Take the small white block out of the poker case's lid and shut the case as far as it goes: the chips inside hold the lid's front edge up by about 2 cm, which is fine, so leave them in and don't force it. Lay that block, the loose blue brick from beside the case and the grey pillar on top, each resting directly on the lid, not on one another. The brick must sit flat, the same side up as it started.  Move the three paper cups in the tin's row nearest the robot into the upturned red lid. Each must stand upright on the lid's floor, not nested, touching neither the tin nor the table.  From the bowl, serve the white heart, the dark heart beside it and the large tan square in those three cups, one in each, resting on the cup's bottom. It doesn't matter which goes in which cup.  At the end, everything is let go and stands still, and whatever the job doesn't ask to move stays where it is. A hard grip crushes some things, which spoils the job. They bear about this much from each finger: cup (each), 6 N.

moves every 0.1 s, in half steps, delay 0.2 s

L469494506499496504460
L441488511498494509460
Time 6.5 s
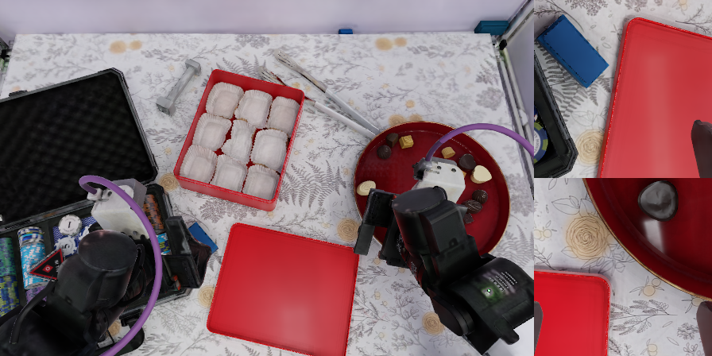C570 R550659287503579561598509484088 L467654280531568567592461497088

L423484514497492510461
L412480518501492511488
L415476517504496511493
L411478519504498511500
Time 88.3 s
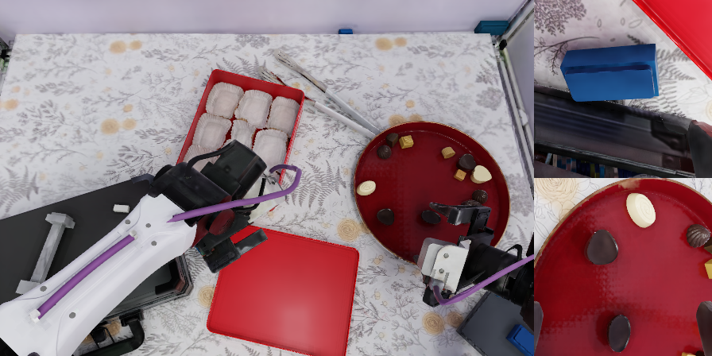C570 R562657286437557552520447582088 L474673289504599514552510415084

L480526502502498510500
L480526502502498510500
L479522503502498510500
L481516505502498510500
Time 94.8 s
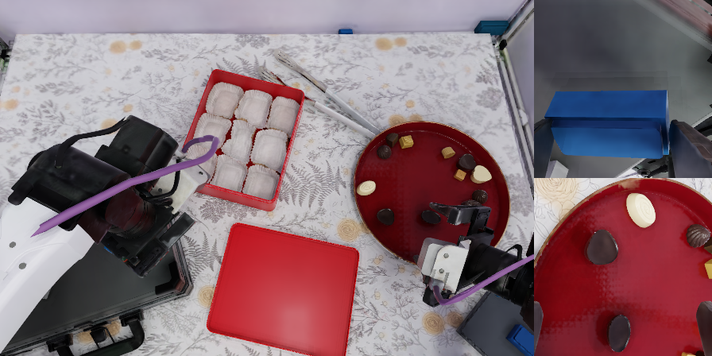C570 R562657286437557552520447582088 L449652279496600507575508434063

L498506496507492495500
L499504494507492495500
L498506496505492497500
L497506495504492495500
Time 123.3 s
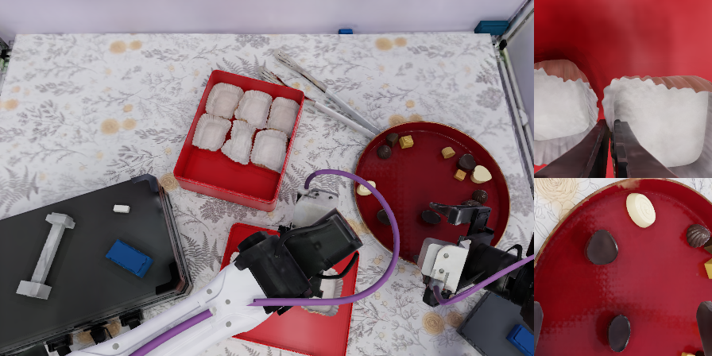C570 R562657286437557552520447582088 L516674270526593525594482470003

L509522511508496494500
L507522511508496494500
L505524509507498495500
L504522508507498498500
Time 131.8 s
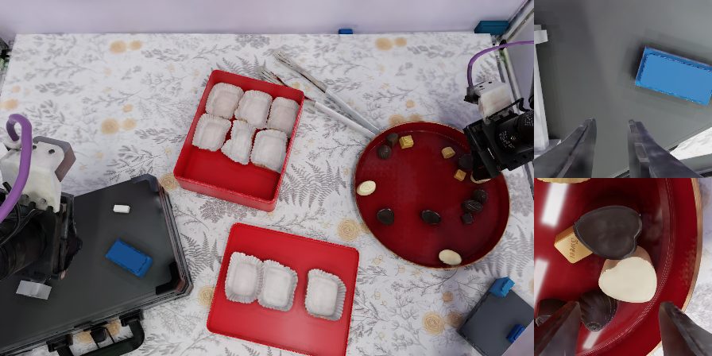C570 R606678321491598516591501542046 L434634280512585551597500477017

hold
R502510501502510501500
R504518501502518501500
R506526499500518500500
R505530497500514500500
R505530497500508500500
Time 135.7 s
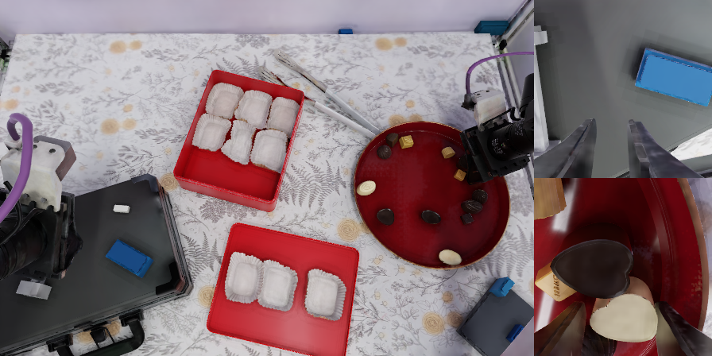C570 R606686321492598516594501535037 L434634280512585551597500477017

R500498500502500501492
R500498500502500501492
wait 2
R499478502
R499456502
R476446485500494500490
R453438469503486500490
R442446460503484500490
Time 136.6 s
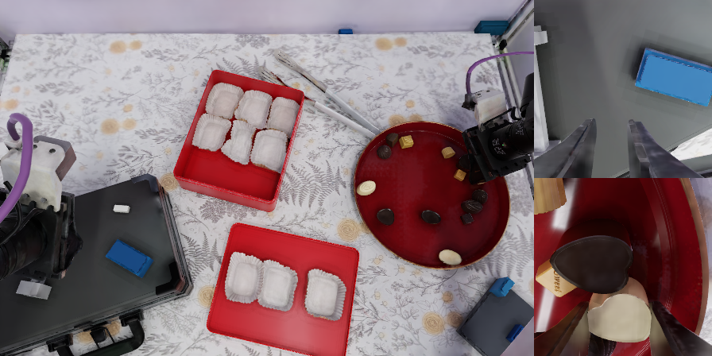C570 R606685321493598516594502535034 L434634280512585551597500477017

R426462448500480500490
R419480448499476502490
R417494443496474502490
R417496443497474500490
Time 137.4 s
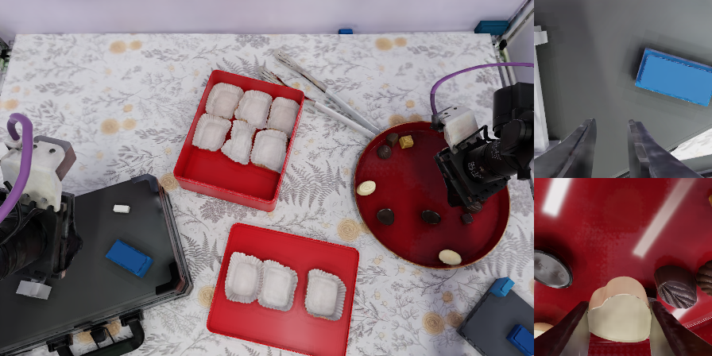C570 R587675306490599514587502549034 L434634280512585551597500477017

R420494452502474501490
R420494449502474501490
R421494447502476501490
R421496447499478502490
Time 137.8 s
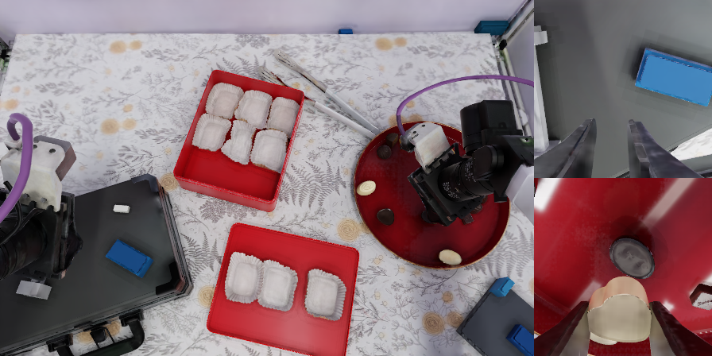C570 R575673298488598514580501561034 L434634280512585551597500477017

R420496446499480502490
R421498445497480500490
R425498440497482500490
R425496440497482500490
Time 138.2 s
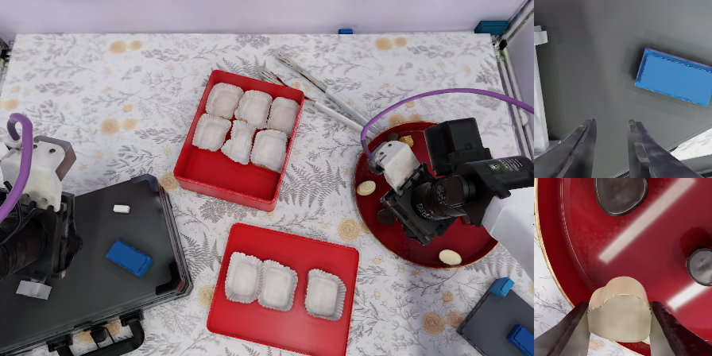C570 R563671291486598514571500571034 L434634280512585551597500477017

R428496440496482499490
R429498438494484498490
R432500435495484496490
R433502431494484495490
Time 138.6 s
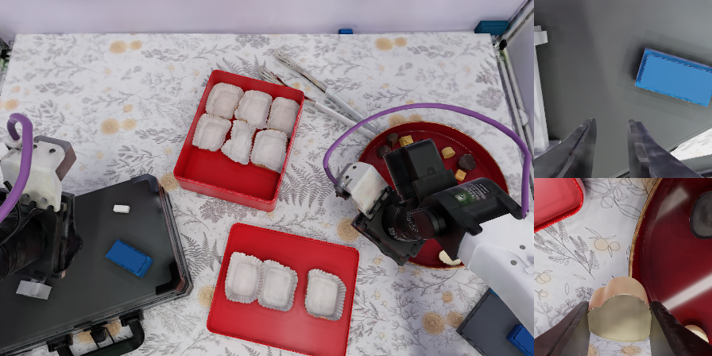C570 R550669283483598514561500579034 L434634280512585551597500477017

R436500433494484495490
R435500435494484495490
R439502439494486495490
R444500445497486495490
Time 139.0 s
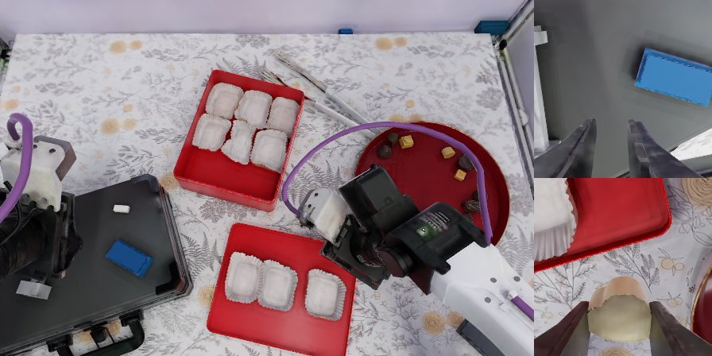C570 R537667274481598511551501586034 L434634280512585551597500477017

R458500460498490496490
R472512474498496496490
R482524485499498494490
R485532490
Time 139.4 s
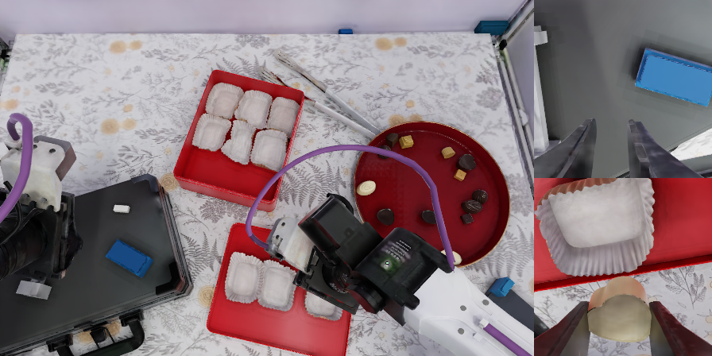C570 R528667266481598507543502590034 L434634280512585551597500477017

R486538491
R489542491498498496490
R492542494
R492540494
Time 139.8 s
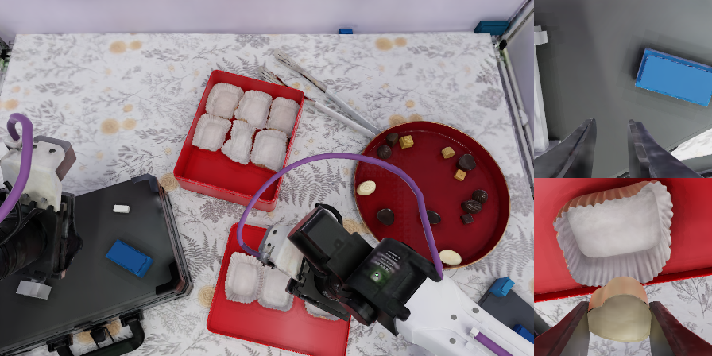C570 R526669264480598508542501591034 L434634280512585551597500477017

R491538492497498495490
R491538492498498493490
R492536494498498493490
R497532495498498493490
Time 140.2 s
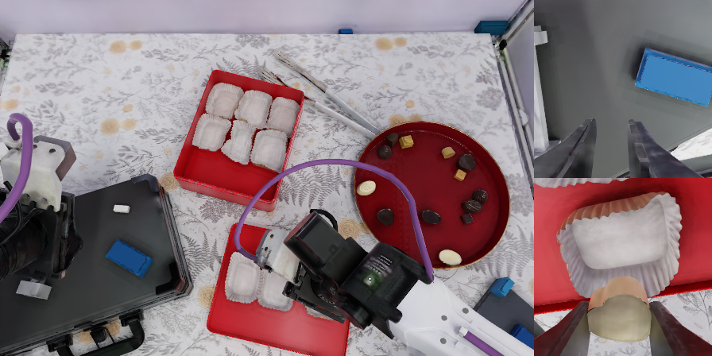C570 R525671264480598508542501591034 L434634280512585551597500477017

R501526496498500493490
R503524497498500493490
R504522495498500493490
R504522495497500495490
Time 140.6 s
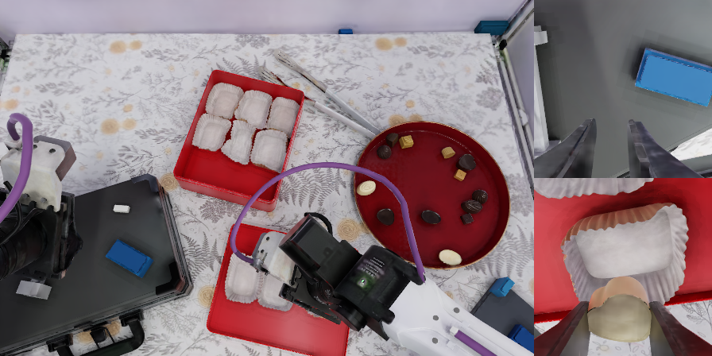C570 R524673263480598508541501591034 L434634280512585551597500477017

R504520495497500495490
R501512498
R500504500
hold
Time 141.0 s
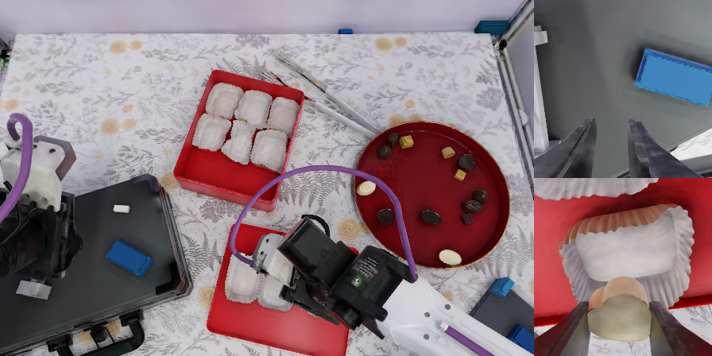C570 R524675263482598507541501591034 L434634280512585551597500477017

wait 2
R500510503
R501520506
R501520506
R501524506
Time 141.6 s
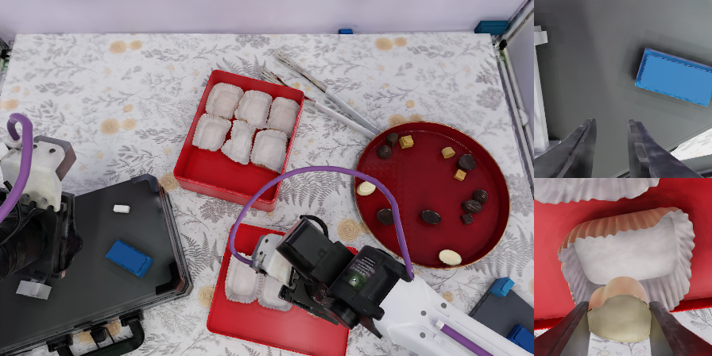C570 R524676263482598507541501591034 L434634280512585551597500477017

R499522507
R499522507
R501522506
R501522506
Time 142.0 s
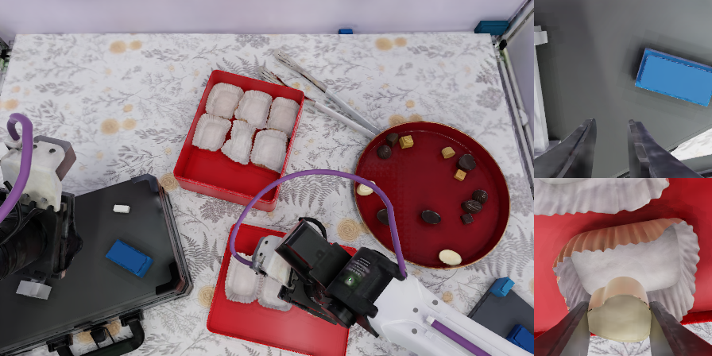C570 R524679263483598507541501591034 L434634280512585551597500477017

R501520506
R501520506
R501514506
R501508506
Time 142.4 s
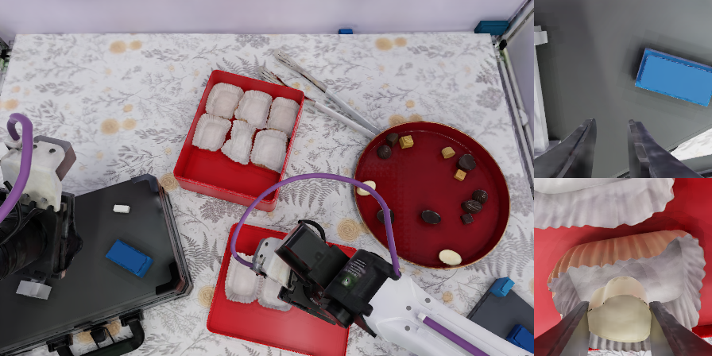C570 R524683263483598507541501591034 L434634280512585551597500477017

R501504506
R501502506
R502502504
hold
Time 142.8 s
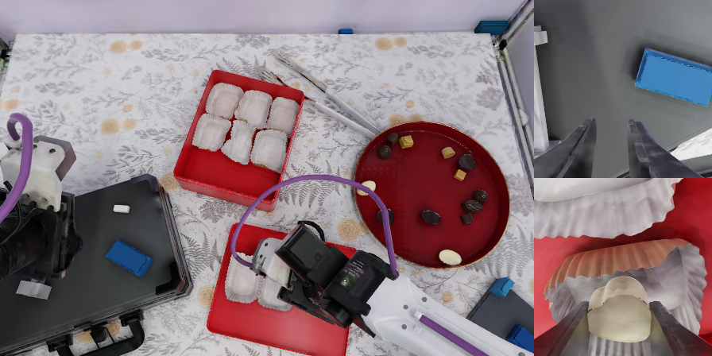C570 R524684263482598507541501591034 L434634280512585551597500477017

hold
hold
hold
R500500500500498500514
R500498500500498500513
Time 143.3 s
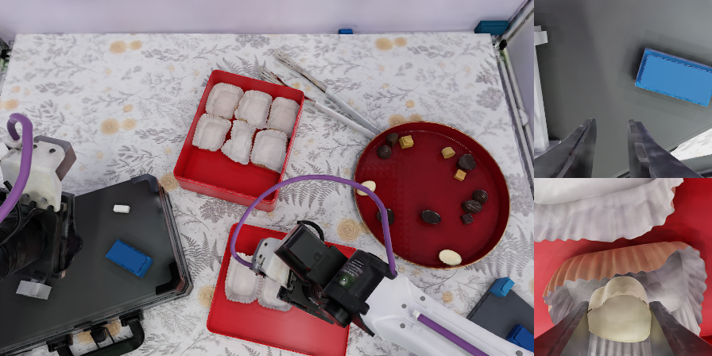C570 R524684263483598507541501591034 L434634280512585551597500477017

R500498500500498500511
hold
hold
hold
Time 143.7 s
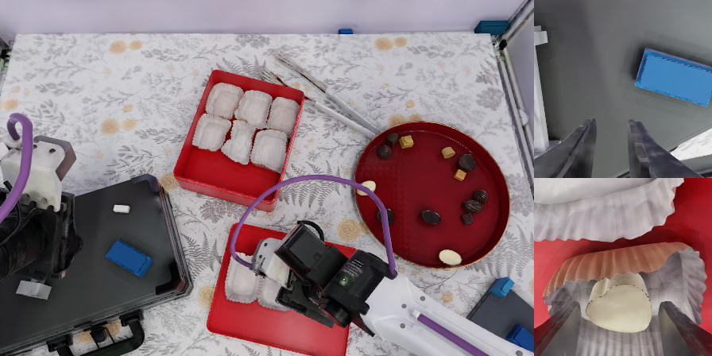C570 R524684263483598507541501591046 L434634280512585551597500477017

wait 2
R500476500
R500454500
R500430500
R496412505
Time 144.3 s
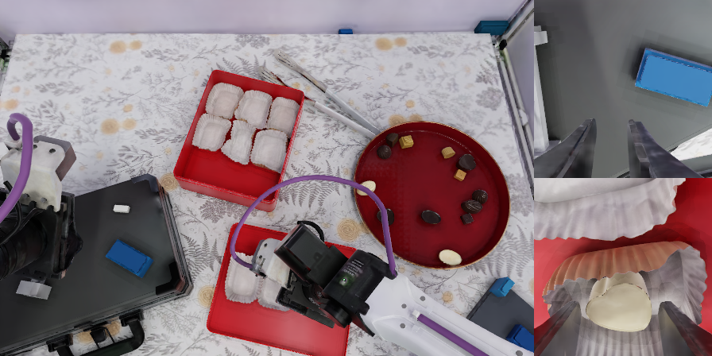C570 R524684263483598506540501591046 L434634280512585551597500477017

R516418518505514504500
R540432531503526503500
R566460542503540500500
R575476550503548500500
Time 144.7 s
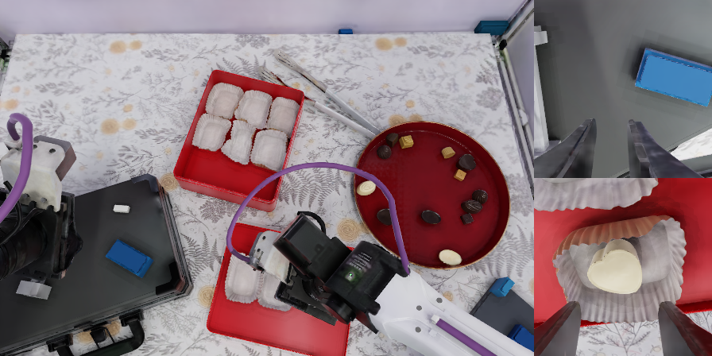C570 R524675265483598507542501591046 L434634280512585551597500477017

R550480537504536501500
R549482538506538502500
R551484542506540502500
R541484535506534502500
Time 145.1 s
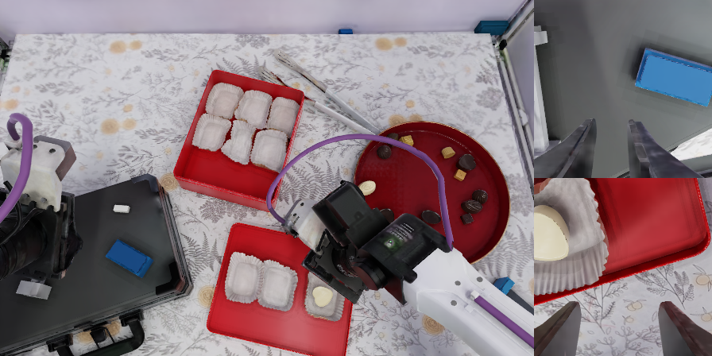C570 R535673272485598510559500581046 L434634280512585551597500477017

R549486544507540504500
R550486550509542502500
R536486541507534504500
R546486551510540503500
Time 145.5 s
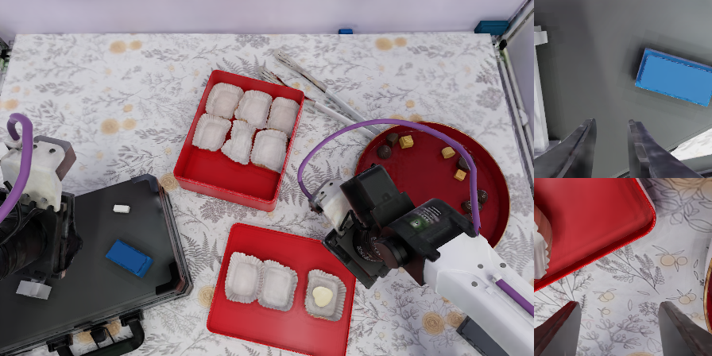C570 R543673277488598512572500570046 L434634280512585551597500477017

R546488560510542503500
R534488552510536503500
R545490561512540502500
R547492563510542501500
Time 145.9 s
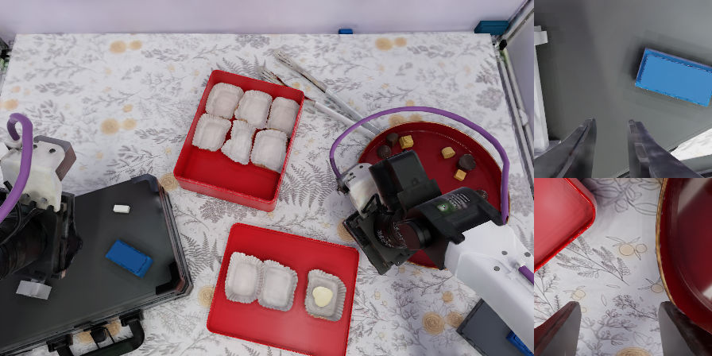C570 R551672282490598515583500556046 L434634280512585551597500477017

R536492554509536502500
R548492561510542501500
R552492562510544501500
R539490553510536501500
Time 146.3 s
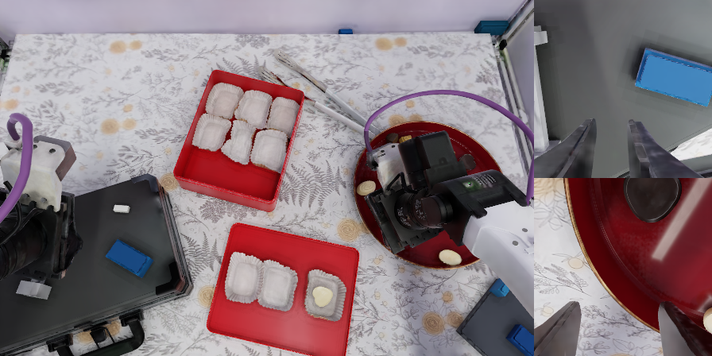C570 R558672289493598518591499541046 L434634280512585551597500477017

R548492561510542501500
R552492562510544501500
R540490555508536499500
R552492559508542499500
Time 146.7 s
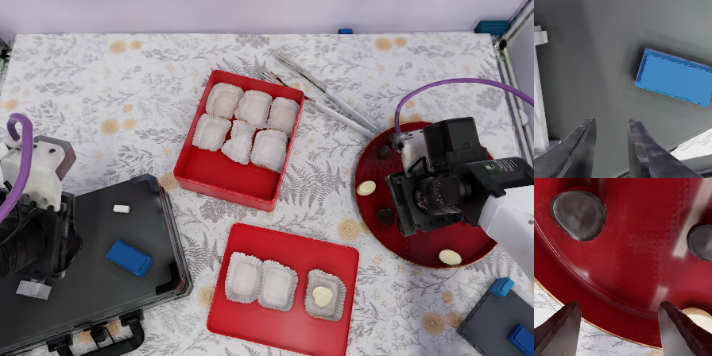C570 R565673295496598520597499524046 L434634280512585551597500477017

R555492562508544499500
R543490552508538499500
R555492556508544499500
R559492554508546499500
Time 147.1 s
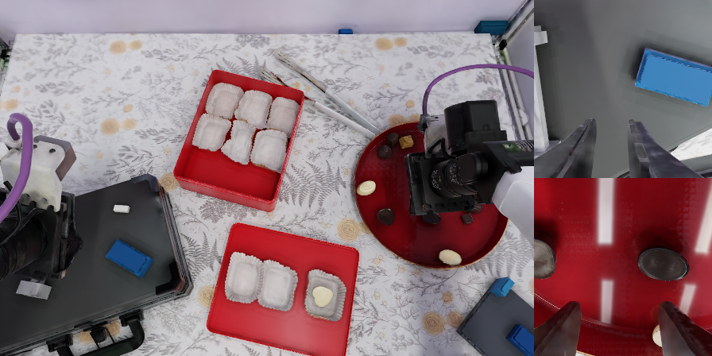C570 R573673302500597522600499507046 L434634280512585551597500477017

R544490550508538499500
R556492552507542498500
R559494554507546498500
R544492547506538499500
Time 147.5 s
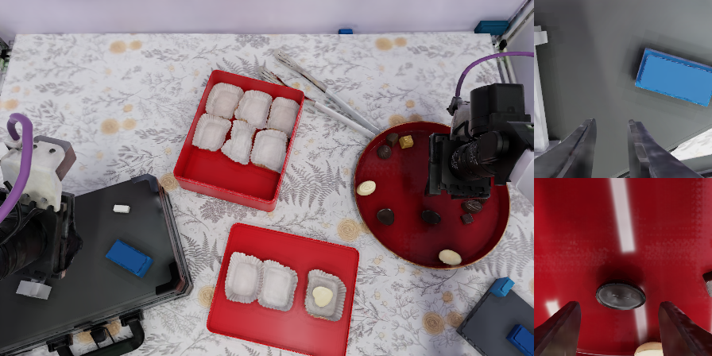C570 R581673309504597524599499489046 L434634280512585551597500477017

R558494549504544498500
R561494546504546498500
R546492541504538498500
R550494540504540498500
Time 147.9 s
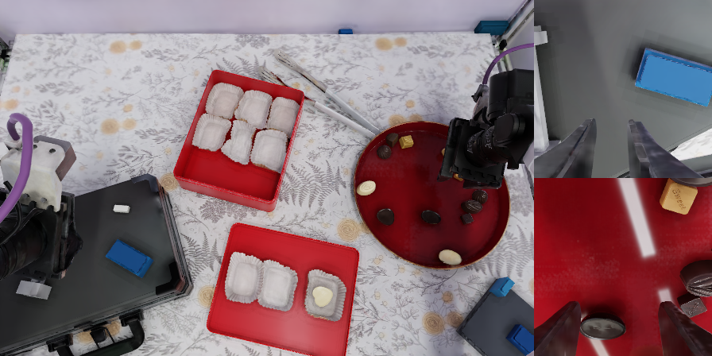C570 R588673316508597524596499472046 L434634280512585551597500477017

R546494533501538498500
R544492537503538497500
R538494529503532497500
R530502517501528498500
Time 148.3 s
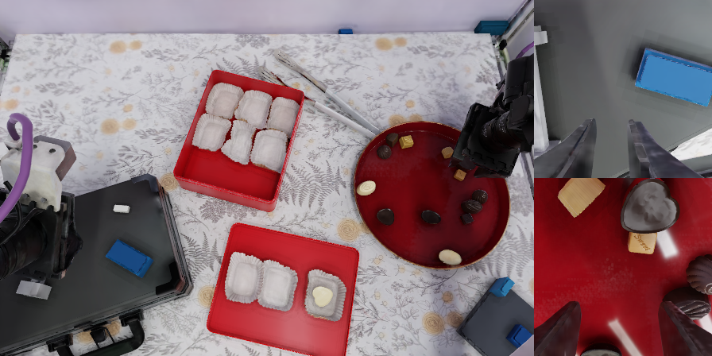C570 R595673322511596524590500457046 L434634280512585551597500477017

R524508512501522498500
R521510515501520498500
R521512515503518497500
R520508520504516495500
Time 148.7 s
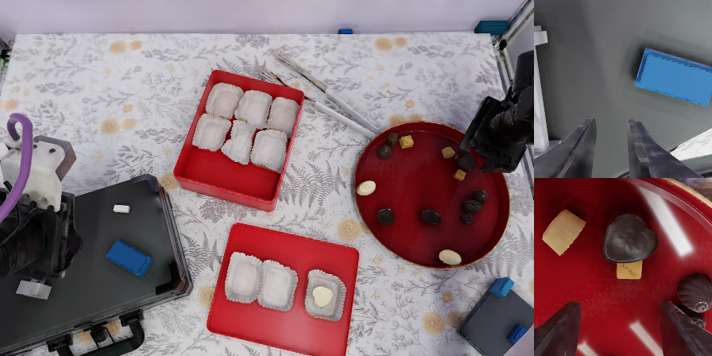C570 R599674325513597522586500448046 L434634280512585551597500477017

R520506520504516495500
R522504524507516495500
R522502524507516495500
R520500520507512495500
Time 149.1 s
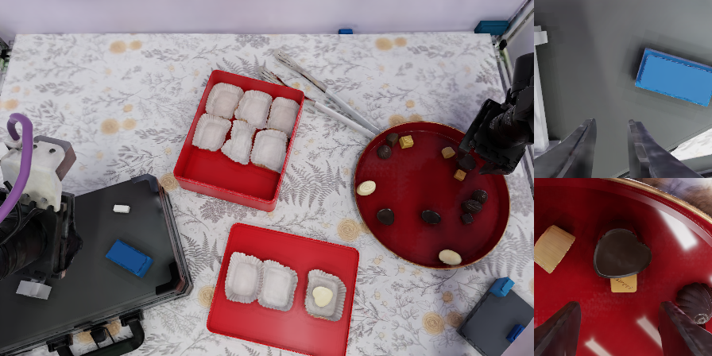C570 R600677325514597520583499445046 L434634280512585551597500477017

R516494518507510495500
R513492519507508495500
R511492517507508495500
R511492517507508495500
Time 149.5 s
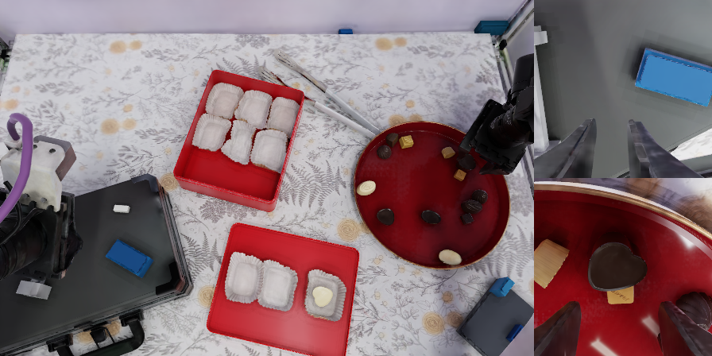C570 R601678325514597520582499443046 L434634280512585551597500477017

R511494515507508495500
R508496509505506497500
R505498504
hold
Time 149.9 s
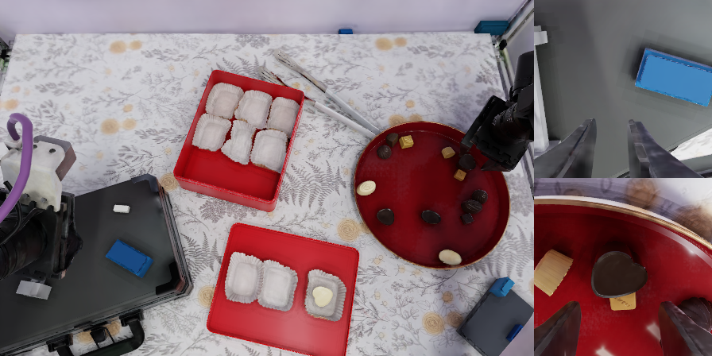C570 R602678327517596522580499441046 L434634280512585551597500477017

hold
hold
hold
hold
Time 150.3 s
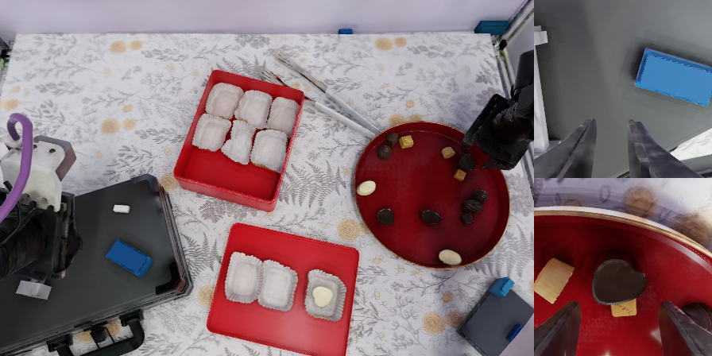C570 R603678328518596523579500439046 L434634280512585551597500477017

hold
R498500496
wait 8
R497508497500502500500
R495518496500506500500
R496526499
R497522503
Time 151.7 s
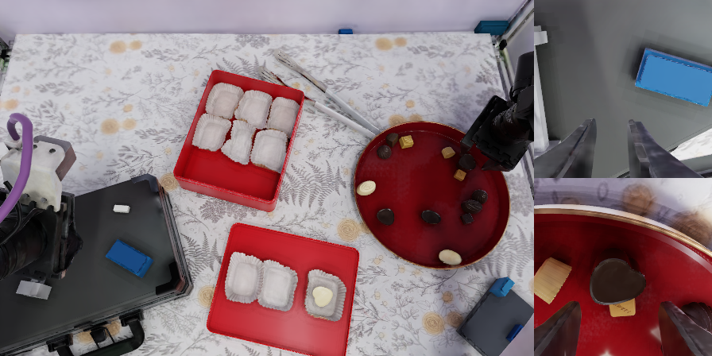C570 R603679327518596522579499439046 L434634280512585551597500477017

R499520510
R499520510
R499522507
R499524507
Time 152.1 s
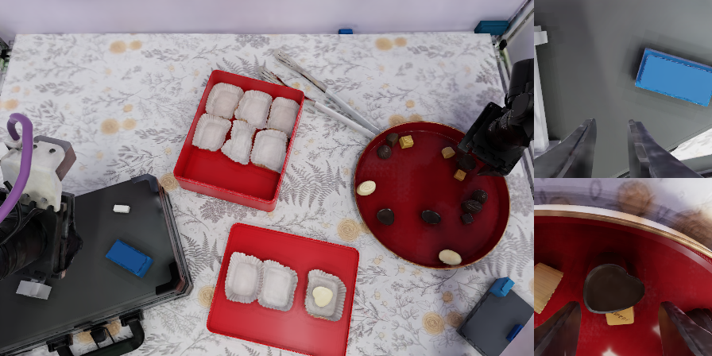C570 R602682326517596521579499438046 L434634280512585551597500477017

R499524504
R499520507
R499518504
R499516504
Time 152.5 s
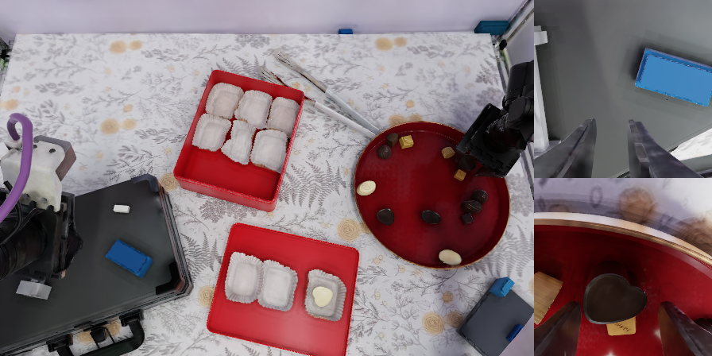C570 R602683327518596522578500438046 L434634280512585551597500477017

R497516503
R499514502
R499514502
R499514502
